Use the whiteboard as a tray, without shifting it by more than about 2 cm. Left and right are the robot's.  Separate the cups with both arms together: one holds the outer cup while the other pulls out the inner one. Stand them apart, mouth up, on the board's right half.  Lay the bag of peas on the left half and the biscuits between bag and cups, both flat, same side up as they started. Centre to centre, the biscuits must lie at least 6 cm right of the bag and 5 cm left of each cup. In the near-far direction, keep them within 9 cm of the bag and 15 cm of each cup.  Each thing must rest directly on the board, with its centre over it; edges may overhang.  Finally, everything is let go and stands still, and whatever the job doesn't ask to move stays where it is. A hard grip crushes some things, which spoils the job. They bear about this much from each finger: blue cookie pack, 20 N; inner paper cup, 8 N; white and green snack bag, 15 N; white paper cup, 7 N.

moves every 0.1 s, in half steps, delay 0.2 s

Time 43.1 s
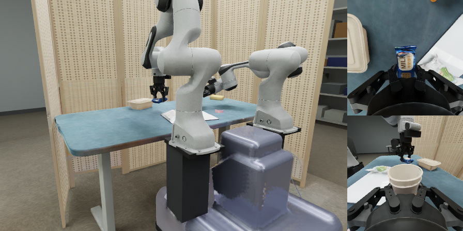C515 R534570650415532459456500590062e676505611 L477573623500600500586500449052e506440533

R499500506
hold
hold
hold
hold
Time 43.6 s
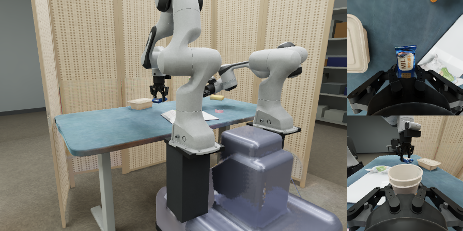C515 R534570650415532459456500590062e676506611 L477573623500600500586500449052e506440533

hold
R498500498 L518502491500492500500
R499500494 L536502483500482500500
R502500492 L566500466500470500500
R502500488500502500500 L587496452500460500500
R505500487 L608488436502450500500
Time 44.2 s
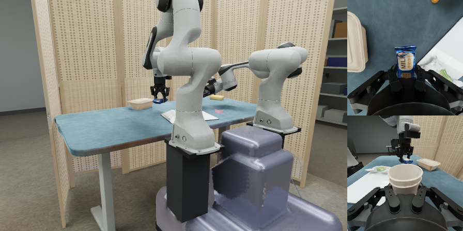C515 R533570650415532459456500590062e676506611 L480575622500600500590500456052e508440533

R505500483 L623482424502442500500
R508500479500506500500 L631478415502438500500
R509500477 L632476410502434500500
R513498474500506500500 L630476409502432500500
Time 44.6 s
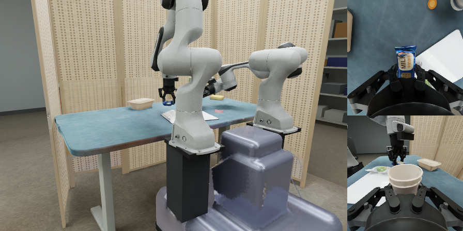C515 R533570649414531459457500590062e676506611 L501576614499600500599501486052e514436528

R514496472 L628478409502432498500
R516496472500506500500 L614492416502438498500
R516498471502506498500 L602506424502444498500
R516498469502506498500 L568530444502458500500
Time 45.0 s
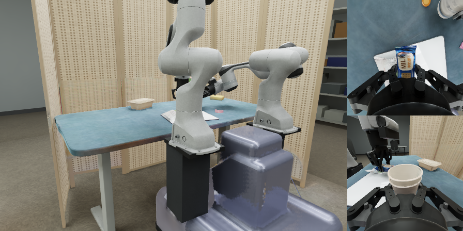C515 R533570646413531460458500591062e678506609 L521576603499600500598501519052e519432521

R517500467502506498500 L542548461500472500500
R517500465503506496500 L516558479500484500500
R519500463503506496500 L502566492500492500500
R520502461503506496500 L498562500
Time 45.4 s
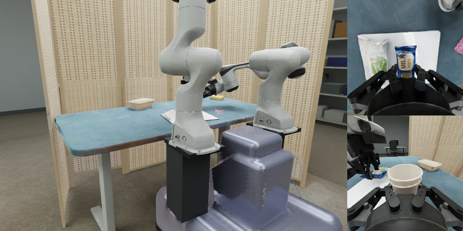C515 R534569643412530463461500592062e680506607 L528582596498600501595501532052e522433521

R522502461503506496500 L502556502
R522504459503506494500 L504536503
R523504458503506494500 L505520507
R523504456503504494500 L504506511499498496522
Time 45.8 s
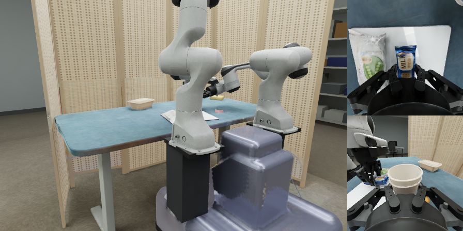C515 R534569640411529465463500593062e682507605 L528589595497600501594502533052e524435526

R526504452505504493500 L504500511499498496522
R526504452505506493500 L502498511499498496519
R528504450505506493500e531484465 L502496509499498496510
R528506450505506493500e532486463 L501474506
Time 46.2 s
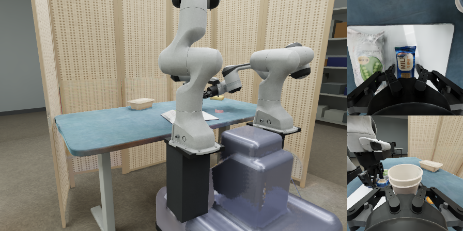C515 R535569635410528467466501594062e685507603 L528589596498600501594502534071e524436527

R526506450503506493500 L501450504
R524504452502506492500 L503418505501504496500
R521502453502506492500 L502392502505508495500
R521504455502506492500 L501396504514520491500
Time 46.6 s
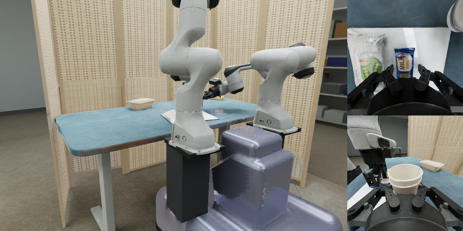C515 R537569630409528470468499595062e687506599 L528586597499600502594501534073e523434524

R523508456502506492500 L498410502521530488500
R523512458502506492500 L495436495525536487511
R520516461502506492500 L497456493529538485511
R517518465502504492500 L501470496531540486508
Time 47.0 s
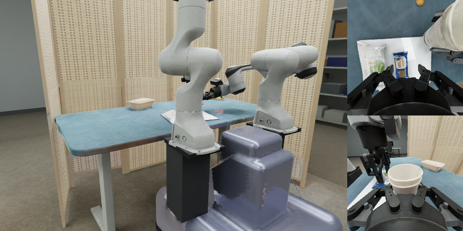C515 R538569625408529472470500596062e689506597 L529573602504599512597493525077e521430516

R514520468503504493500 L502476498533540486500
R514522472503502494500e511504486 L502478502533542486500
R511522476503502494500e509506487 L501480504533540488500
R510516482 L501480506528534491500
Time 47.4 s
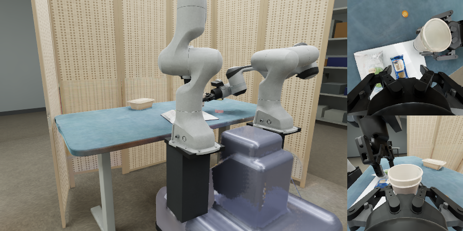C515 R538572621408530473472500596062e690507596 L530570602517595526598482504085e520429512

R507512485 L505478515531536490500
R502510488 L510476524533538486500
R500512490 L514476531540546481500
R500508490 L514478531536540483500
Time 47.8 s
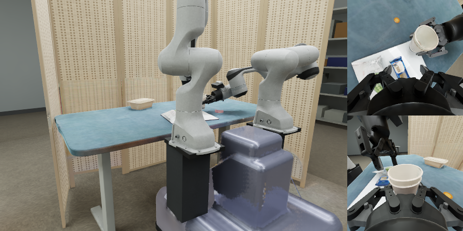C515 R539575620409531473472500596062e690508596 L530569602524591534597479489085e520429512

R498510491 L515474538545546480500
R496512491 L517472546556560474500
R495514493 L518470552569572469500
R495516493 L513470558578576464500
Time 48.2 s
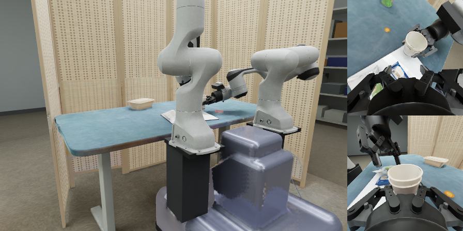C515 R539576619409531474472500596062e690508596 L532567605541581542589474463085e517429513

R495516495 L507474560580576465500
R496516497 L507480558576570468500
R496516499 L510486555571568471500
R496514499 L513492547562560475500
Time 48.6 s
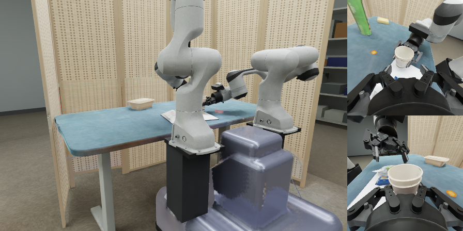C515 R538577619409531474473501596062e690510596 L534562611574551545560482422085e510433521

R496512499 L512494543553552478500
R498510500 L510498533538536485500
R498510500e501514496 L506498524524522490500
R500508500e503514496 L505494515515514495500
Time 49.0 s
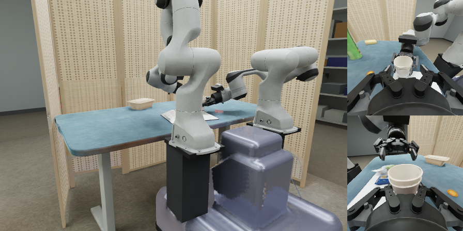C515 R538578619409530474473501596062e690510597 L535562615586535537541495409085e505438530

R500506498 L504488509513510496500
R498504500 L503484507511508496500
L503484507511506496500
L499488506507504495500
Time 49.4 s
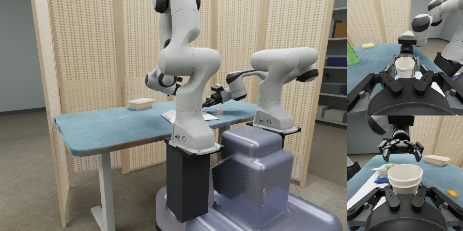C515 R538579618409531474472499596062e689512597 L536562616588533535537498407085e503441534

L497494504505502497500
hold
hold
hold
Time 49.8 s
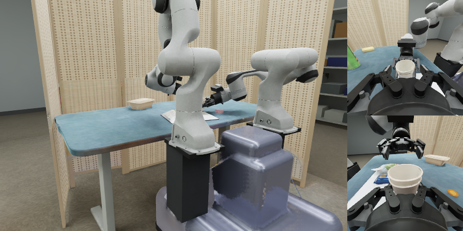C515 R537579618409531474473500596062e689512596 L536561617589530534536500407085e503441534

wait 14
L515506505
L530510512
L551518520
L566526529
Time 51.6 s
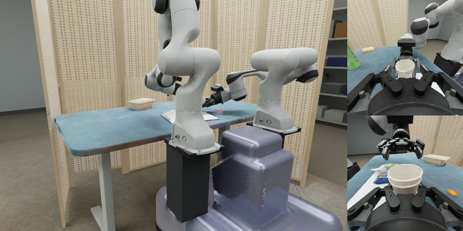C515 R538579619409531475473500596062e690512596 L537561616589530534535500406085e503442535

L568534536
L566540537
L552536535
L539534530
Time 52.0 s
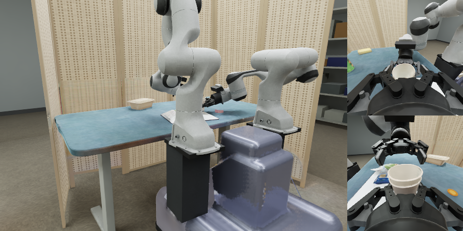C515 R538579619409531475473500596062e690512596 L547563619590529532534499406085e505443537

L520526524
L507520518501496504500
L499516514501496504500
L497514514501496504500
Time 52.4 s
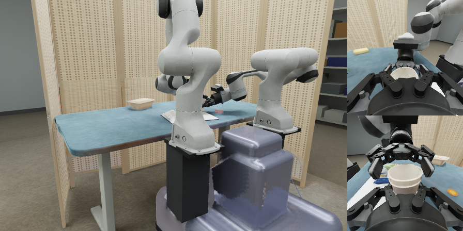C515 R538579619409531475473500596062e690512596 L552565621590529532534499406085e507445539

L498514512501496504500
L498514510501496504500
L500512508
L503508507
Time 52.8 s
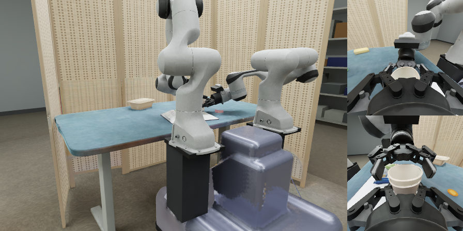C515 R538579619409531474473500596062e690512596 L551566622590530533534499406085e507446540

L503504505
hold
hold
hold
